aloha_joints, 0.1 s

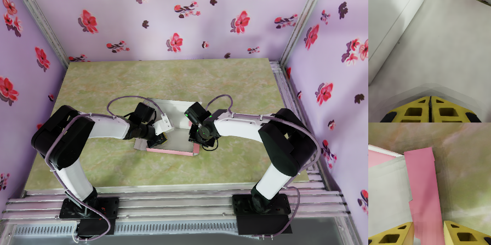R joints 41 93 51 -29 4 58, 256 -92 38, 27 17 -95, -25 -94 -24, 25. L joints -34 101 45 -3 20 31, 283 46 15, 22 -55 -81, -94 -35 -2, 0. Camera -181 -34 848, 54 0 -84, -2 -100 -1
[-0.595, 1.757, 0.789, -0.047, 0.344, 0.538, 0.00, 0.721, 1.617, 0.886, -0.513, 0.064, 1.016, 0.27]

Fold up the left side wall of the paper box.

[-0.592, 1.758, 0.782, -0.076, 0.334, 0.536, 0.00, 0.724, 1.597, 0.889, -0.484, 0.040, 1.046, 0.22]
